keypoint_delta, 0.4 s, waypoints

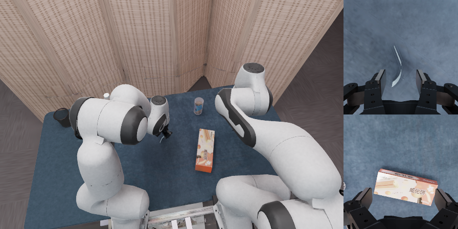R 269 823 507, 1 100 -2, 5 -2 -100, 85. L -71 1077 574, 0 100 0, -74 0 67, 42. Camera 1127, -1 83 55, 100 2 0

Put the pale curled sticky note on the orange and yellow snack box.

L498519497504499496497499502
